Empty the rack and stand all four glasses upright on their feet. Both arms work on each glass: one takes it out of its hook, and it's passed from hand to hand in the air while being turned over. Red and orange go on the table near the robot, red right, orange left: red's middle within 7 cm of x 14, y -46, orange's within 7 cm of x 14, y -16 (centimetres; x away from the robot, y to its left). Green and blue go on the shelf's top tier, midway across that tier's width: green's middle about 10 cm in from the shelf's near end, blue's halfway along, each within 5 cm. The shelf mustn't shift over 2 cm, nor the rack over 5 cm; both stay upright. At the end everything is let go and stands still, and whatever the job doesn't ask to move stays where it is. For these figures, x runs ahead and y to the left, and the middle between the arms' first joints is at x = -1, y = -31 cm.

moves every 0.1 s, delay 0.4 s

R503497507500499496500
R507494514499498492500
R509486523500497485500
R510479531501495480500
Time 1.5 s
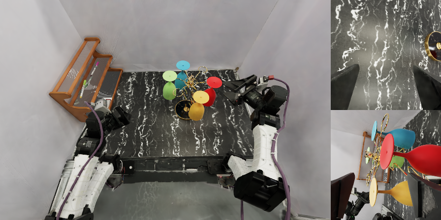C559 R570626363454513588537593506089 L441659343515547587589455509088

R504476535503493475500
R497479535503491472500
R487482534503489471500
R482483531504488470500
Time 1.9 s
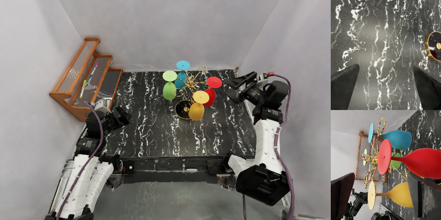C559 R573624369453519586543590503089 L441659343515547587589455509088

R476487528504488471500
R473490525504488471500
R470492522504487472500
R469493520505486472500
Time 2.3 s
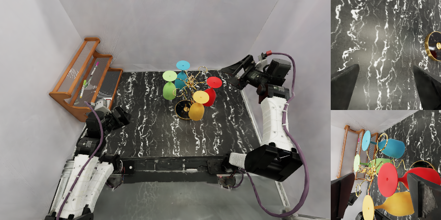C559 R570618382450530582562578510089 L441659343515547587589455509088

R469495517505485473500
R469497515506485474500
R469498512506484475500
R469499510507483475500
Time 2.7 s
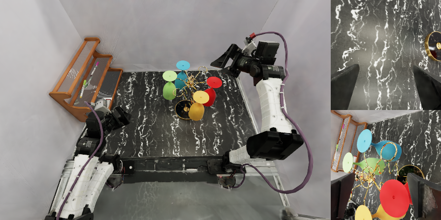C559 R558615391447541574578558524089 L441659343515547587589455509088

R469500509508483475500
R469502507509482476500
R471505505508483477500
R474505504508485479500
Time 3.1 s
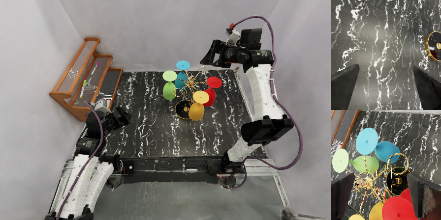C559 R547615396445550567584538539089 L441659343515547587589455509088

R480505503507488482500
R484504501507490485500
R488503501506492488500
R490500501506493491500
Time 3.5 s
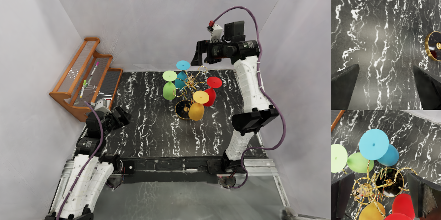C559 R538617399445556562582521553089 L441659343515547587589455509088

R490498502506494493500
R490497502505495494500
R490497502505495494500
R489496503506495495500
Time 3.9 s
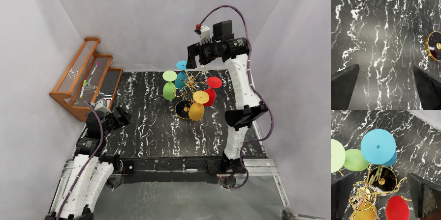C559 R533620399447560559579510561089 L441659343515547587589455509088

R490498500505495495500
R493497500504496496500
R495496500503497497500
R497496501503498498500
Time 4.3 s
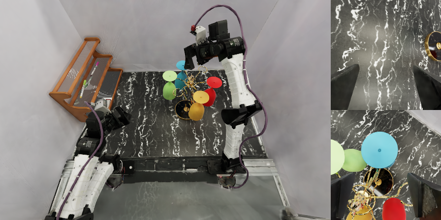C559 R531621400447562559577505564089 L441659343515547587589455509088

R497496499503498499500
R497495498503498499500
R497493498503498500500
R497485498506499501500
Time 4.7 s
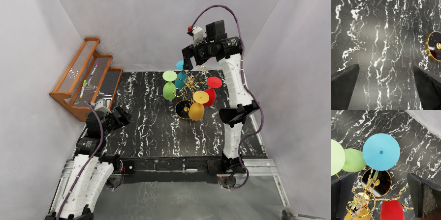C559 R530621401448562558576502565089 L441659343515547587589455509088

R498484498506499501500
R498486499505499501500
R500490500503500501500
R500496501
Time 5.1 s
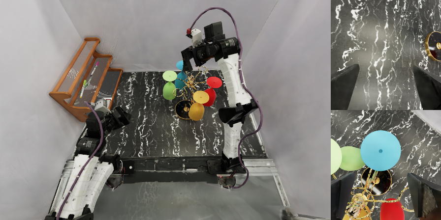C559 R529623401448564557575502566089 L441659343515547587589455509088

R500502502
R500507502
R500507501
R500508502
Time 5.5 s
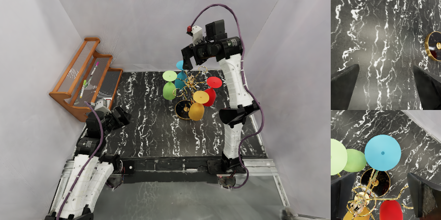C559 R529618400447560560575499567089 L441659343515547587589455509088

R498511504
R496515506
R492522511
R488526514
R489513511
R488503511504500502500
R489497511505501503500
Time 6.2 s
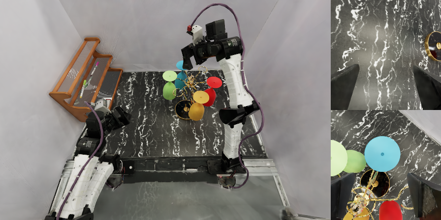C559 R528622401448562558575500566089 L441659343515547587589455509088

R492499510504501502500
R492505509
R492507508
R492510508
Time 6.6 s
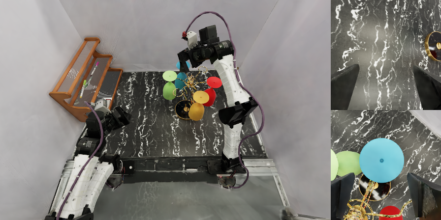C559 R525627405448563558574500567089 L441659343515547587589455509088

R492512508
R493514509
R494515509
R494515508497501501500
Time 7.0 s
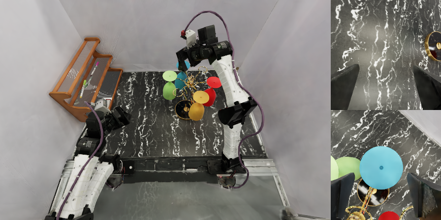C559 R524627406447561560574498567089 L441659343515547587589455509088

R493513508
R494509506
R495505505
R496499503
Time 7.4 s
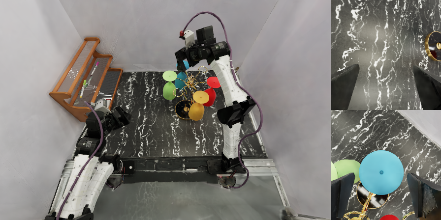C559 R522629408448561559574498567089 L441659343515547587589455509088

R497497503
R497496503
R497497503
R497497502
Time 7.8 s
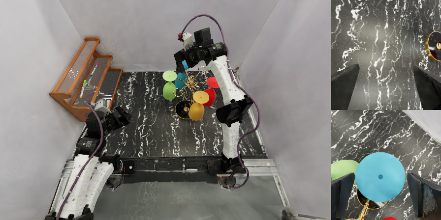C559 R522632409448563558574499567089 L441659343515547587589455509088

R498500501
hold
hold
R500502500
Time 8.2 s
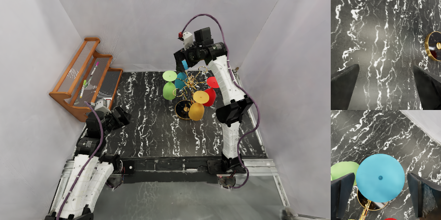C559 R521631409448561559575500566089 L441659343515547587589455509088

R500502500
R500502500
hold
hold
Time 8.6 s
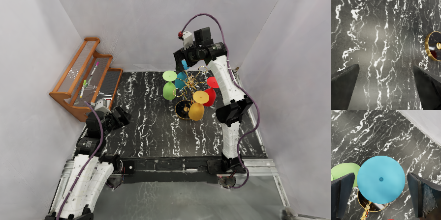C559 R521631409447561559575500566089 L441659343515547587589455509088

hold
R501498499
R501499498
hold
hold
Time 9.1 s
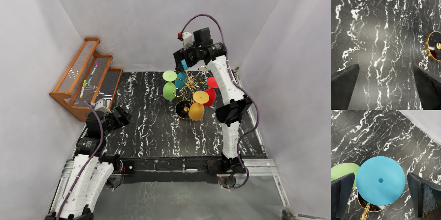C559 R521631410447561559575500566089 L441659343515547587589455509088

R501500499500500499469
R501501498500500499469
R501500498500500500478
R501501499500500499484
R501501498500500499484
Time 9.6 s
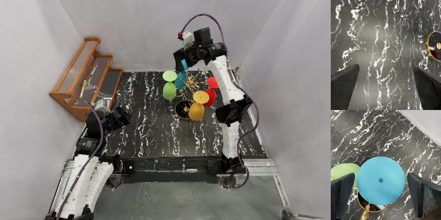C559 R521631410447561559575500566080 L441659343515547587589455509088

R501501498499500499484
R501501498
R501500498
R501499497
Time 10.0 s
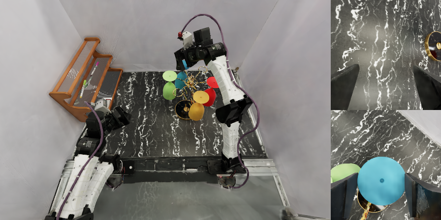C559 R521631410447561559575500566075 L441659343515547587589455509088

R501497496500500499490
R500493495502500496490
R499490493505500494490
R498487491508500490490
R498485491512500487490
R500485490513500486490
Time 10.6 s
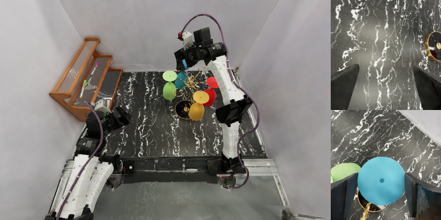C559 R521631409448561559575500566075 L441659343515547587589455509088

R503485491513500487490
R504484495513500489490
R505486500510501493490
R505487503508501496490
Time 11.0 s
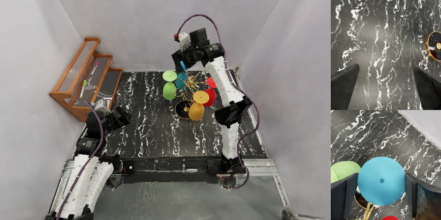C559 R519630406455564562574488566075 L441659343515547587589455509088

R503487506507501499490
R503487506506501500490
R502487505506500500490
R501487505506500501490
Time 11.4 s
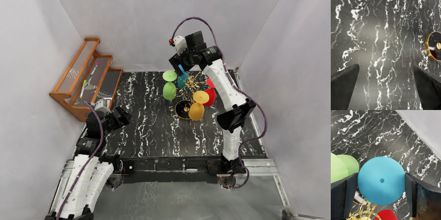C559 R519630403460564566572477566075 L441659343515547587589455509088

R500488504505500501490
R500489503504500501490
R500492502503500501490
R500495501
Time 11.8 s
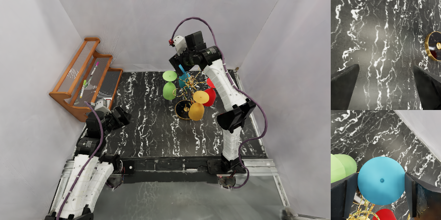C559 R520629404461563567571475566075 L441659343515547587589455509088

R500496501
R500498500
hold
R501502500
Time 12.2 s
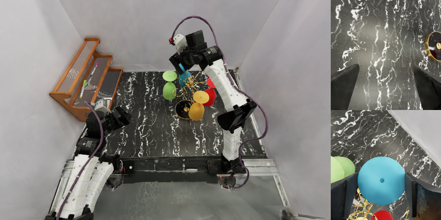C559 R520627404460561569572474565075 L441659343515547587589455509088

R501503500
R500503500
R500503500
R501503500
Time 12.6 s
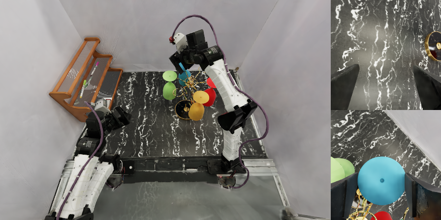C559 R520626404460560569572473564075 L441659343515547587589455509088

R500503500
R500503500
R500502500
R501502500
R501502499
R500502498
R500501496499500501490
R501498494500500502490
R502496493501500503490
R502493493502500504490
R502490495503500504490
R501490496503500504490
R501493496501500503490
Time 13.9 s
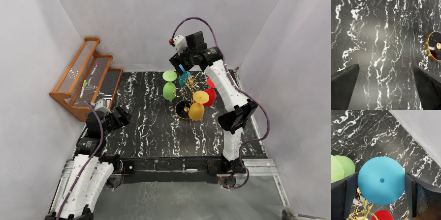C559 R521629402461562568571474565075 L441659343515547587589455509088

R501496495
R503497494
R504498493
R505498491
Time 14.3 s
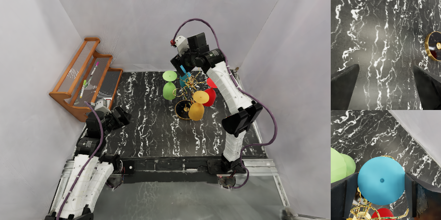C559 R521627401460560570572473564075 L441659343515547587589455509088

R505498490
R504499491
R502500491
R501500494
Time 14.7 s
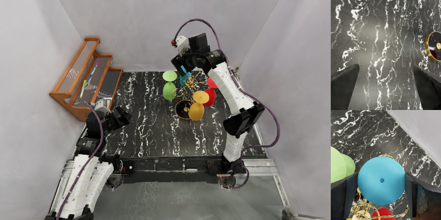C559 R522627401460559570572473564075 L441659343515547587589455509088

R500499497
R499499499
hold
hold
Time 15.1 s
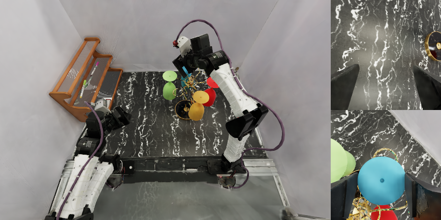C559 R524627398460560570572473564075 L441659343515547587589455509088

hold
R499499499
hold
hold
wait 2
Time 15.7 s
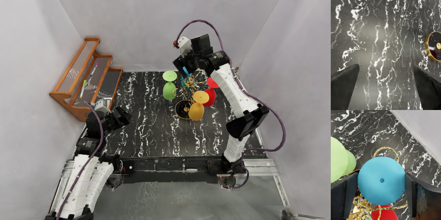C559 R524627398460560569572474564075 L441659343515547587589455509088

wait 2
R501498499
R502497499
R503494499
R504491499
R505488500
R506486500
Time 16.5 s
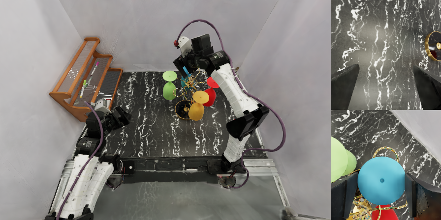C559 R524626398459560569572475564075 L441659343515547587589455509088

R508491504
R510500508
R510508511498501497490
R508510513498501496490
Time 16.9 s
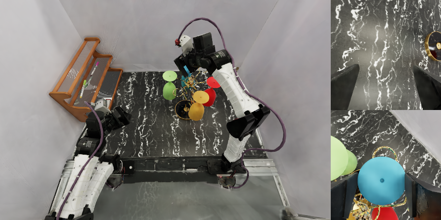C559 R524623398457558570572476565075 L441659343515547587589455509088

R505511513498500496490
R503510514498499496490
R503509515499499496490
R504508514499499496490
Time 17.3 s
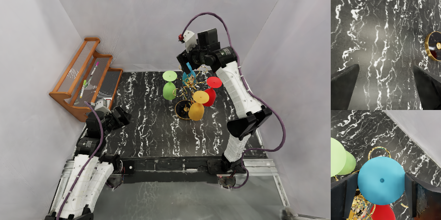C559 R527620398457557570574477564075 L441659343515547587589455509088

R503509511499499496490
R503509508499499496490
R502509507499499495490
R502508507499499495490
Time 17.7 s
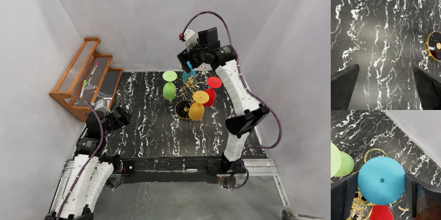C559 R527620401457557570574478564075 L441659343515547587589455509088

R502508507499500495490
R502508506499500496490
R503508503499500497490
R504503501
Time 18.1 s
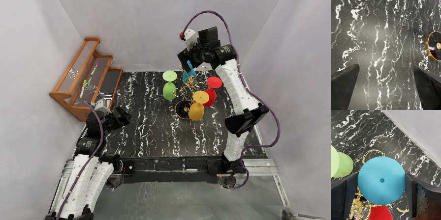C559 R527620402457557570573478564075 L441659343515547587589455509088

R503500501
R502500501
hold
hold
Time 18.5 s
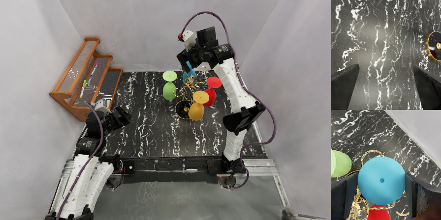C559 R527623403457559568572476565075 L441659343515547587589455509088

R501500503 L503497501500501497500
R501500506 L507494501500502495500
R503500513 L512489502499504491500
R503500520 L515485503499505488500
R503497521502498499490 L518479503500506485500
R503495518504496497490 L520472504501507483500
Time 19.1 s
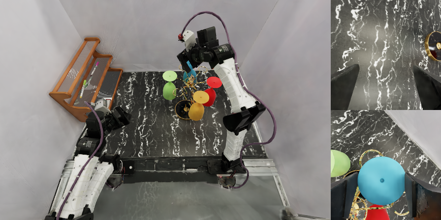C559 R528623403458559569572476565075 L442659342516547587589454509088

R501487508508491495490 L522467503502507482500
R499479501513486494490 L523466504502508481500
R496472495517483493490 L523466504502508481500
R494464493521481493490 L522465504503508481500
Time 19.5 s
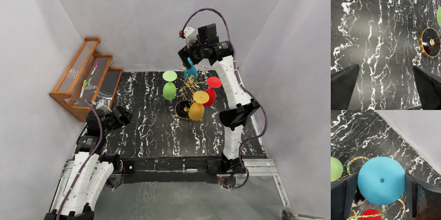C559 R530622411460558571573473563075 L445659343524549584584446507088

R490452489525480494490 L522464504503508481500
R488445488528479496490 L521462504504509482500
R485448485528479496490 L521461504504509482500
R482453482527478496490 L520461504503509482500
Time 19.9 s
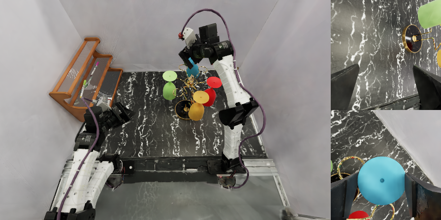C559 R531622411457557570562463569075 L451654343536546581575434505088

R478457478527478496490 L520461503503509482500
R476460474527478496490 L519460502503509482500
R473462467527477496490 L518460502503510482500
R469462461527477497490 L518459501503510482500
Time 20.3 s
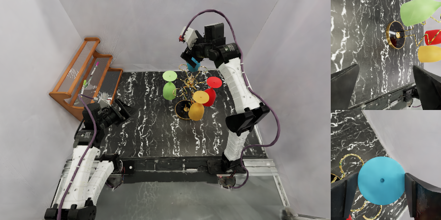C559 R530611407448545573548445568075 L456648344548541578564423502088

R467465456527477497490 L517459501503510482500
R468469453526477498490 L516460500503510483500
R474474463521482499490 L512464499504508486500
R475479463520483500490 L510465499504507487500
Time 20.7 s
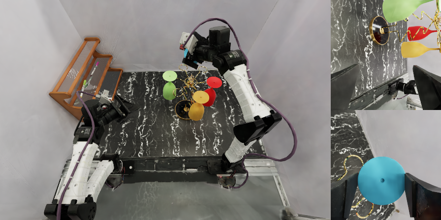C559 R526606399438535570532429563075 L460642345559535573551414500088

R476483462519483500490 L509464499504507488500
R476490460517484499490 L509466499504507489500
R476490455517483500490 L508466499503507489500
R477489453518483501490 L507466498503507488500
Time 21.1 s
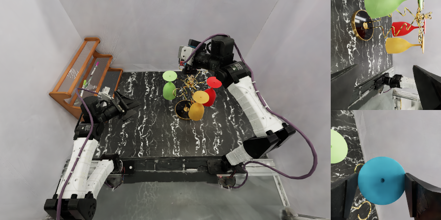C559 R520600388428525565520418553075 L464637345568528568539408499088

R478493453518483501490 L507466497503507488500
R479496452517483501490 L507465497503507488500
R479497452517483501490 L507464496503507489500
R479500452517483501490 L507465496503508489500
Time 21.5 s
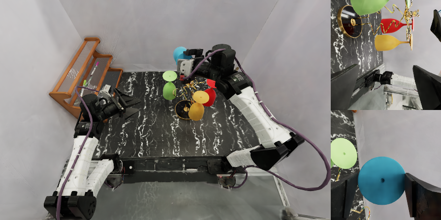C559 R515602376421520558511411545075 L466632345573522565529404499088

R480502451517483501490 L507464496503508489500
R481504450517484502490 L508465495502508489500
R482505451516484502490 L508465495502508489500
R483505451516484502490 L511466496502508490500
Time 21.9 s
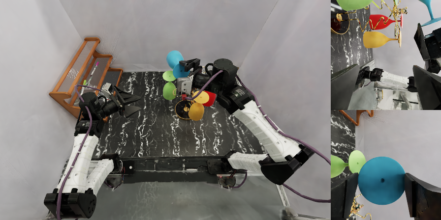C559 R511604363414514548504406535075 L468627345578515561519402499088

R484505454516485502490 L514468497502508491500
R486506458515486502490 L515469497503508492500
R488504466512488503490 L513472496503507494500
R490502472510490503490 L511475497504505495500
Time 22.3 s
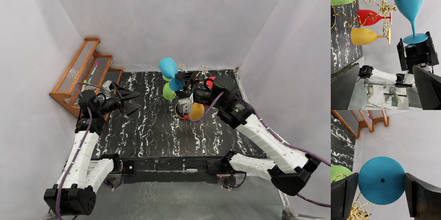C559 R507608348408510537499403523075 L469622346582509557510400502088

R491501476509491503490 L511478498504504496500
R491502476508491502490 L511480499504504497500
R492502479507492502490 L509481501504502497500
R493501481506493502490 L507482501504501498500
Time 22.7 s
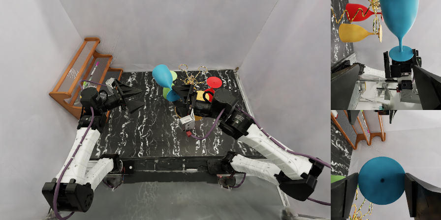C559 R504611337404506528497401511075 L473618346585505552503400504088

R494502483505494502490 L506482501505501498500
R494502484504494502490 L506483501504500498500
R494503485504494502490 L506483502504500498500
R494502485504494502490 L506484502504500498500
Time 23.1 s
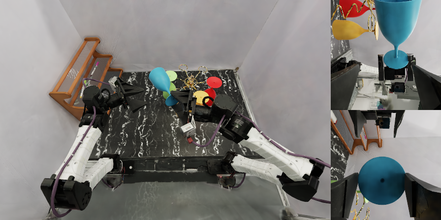C559 R503612333403504524497400506075 L476617346587503549502400504088

R495502488503495502490 L504484502504500499500
R495501490503496502490 L502484502505499499500
R496500492502497502490 L501484501505499499500
R496500493502497501490 L501486500505499499500
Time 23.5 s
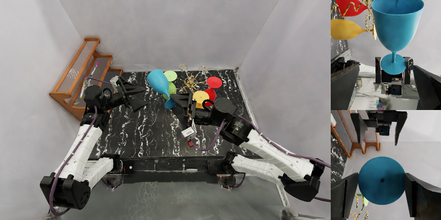C559 R503613330402503521498400503075 L478616346588503548501400505088

R496500493501497501490 L501486499504500499500
R497500494501497501490 L501486499504500499500
R497500495 L501487499504500499500
R498501497 L501491499503500499500
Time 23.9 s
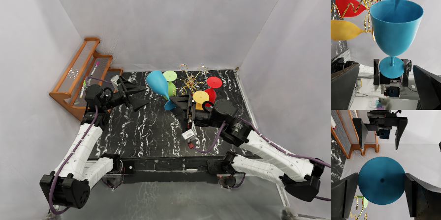C559 R502613329402502519498400501075 L478616347588503548501400504088

R499500497 L500497500
R499500498
hold
hold
